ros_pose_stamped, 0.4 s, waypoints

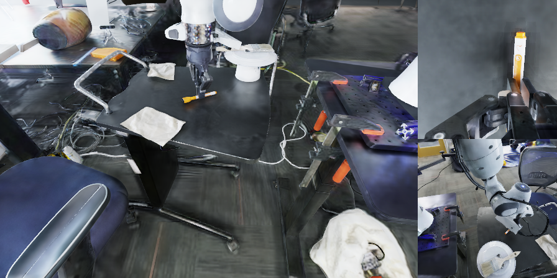R 540 -110 21, 0 0 -100, -53 85 0, 9. Camera 438 463 377, 10 -71 -70, -99 -13 -1
pose: {position: {x: 0.5399, y: -0.1098, z: 0.0207}, orientation: {x: 0.275, y: -0.961, z: 0.001, w: 0.000}}
gripper: {position: 0.0093}

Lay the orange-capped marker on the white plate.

pose: {position: {x: 0.4978, y: -0.1448, z: 0.1275}, orientation: {x: 0.231, y: -0.973, z: -0.001, w: 0.002}}
gripper: {position: 0.0000}
